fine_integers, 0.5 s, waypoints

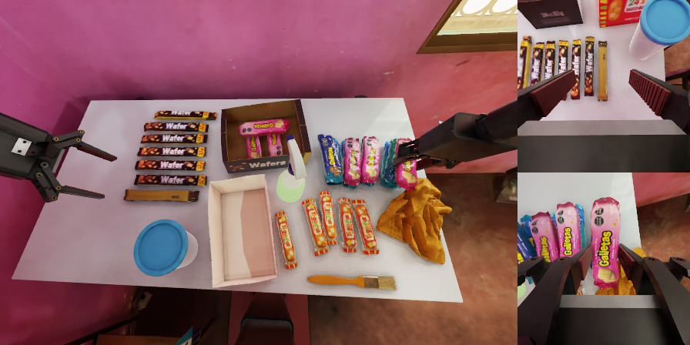R 409 -354 81, 20 -5 -98, -23 -97 0, 42. L 333 360 155, 0 -47 -88, -100 0 0, 83. Camera 168 -13 582, 39 6 -92, 3 -100 -5
40929,-35395,8074,30760,-3529,3245,4229,33264,35986,15487,19537,-19460,4890,8338

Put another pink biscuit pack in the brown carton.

43051,-29223,13414,31341,1795,3224,3702,33267,35977,15488,19534,-19453,4905,8555
